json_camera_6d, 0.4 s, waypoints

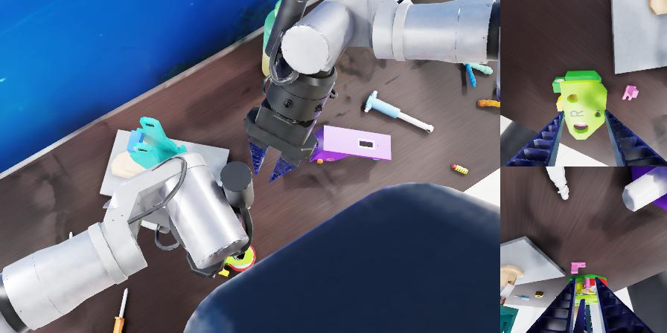R 27 11 843, -23 63 74, 88 47 -12, 28. L -47 130 809, 0 29 96, 32 -91 27, 56. Camera 878, 0 -29 -96
{"right": {"position": [0.027, 0.011, 0.843], "rotation": [0.423, -0.625, 0.657, 0.876, 0.467, -0.119], "gripper": 0.028}, "left": {"position": [-0.047, 0.130, 0.809], "rotation": [-0.948, -0.305, 0.092, 0.318, -0.908, 0.271], "gripper": 0.056}}

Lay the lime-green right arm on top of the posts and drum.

{"right": {"position": [0.027, 0.012, 0.842], "rotation": [0.422, -0.625, 0.657, 0.876, 0.469, -0.116], "gripper": 0.028}, "left": {"position": [-0.044, 0.131, 0.813], "rotation": [-0.949, -0.303, 0.092, 0.316, -0.909, 0.271], "gripper": 0.016}}
